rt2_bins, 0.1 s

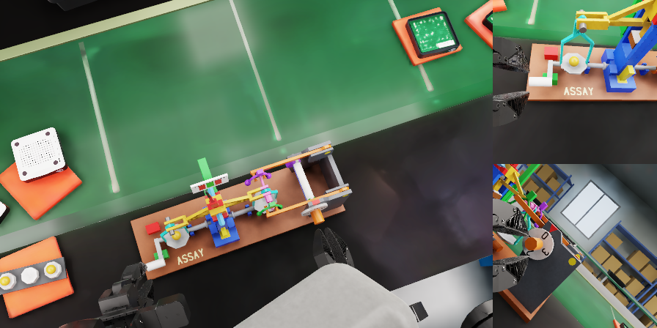R 261 -163 108, 100 1 -2, -1 -70 -71, 27. L 302 200 76, 45 -25 -86, -89 -1 -46, 26. Camera 153 38 1142, 28 -9 -96, -32 -95 0

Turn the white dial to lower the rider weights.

0 128 128 128 129 128 128 179 128 128 128 128 128 128 182
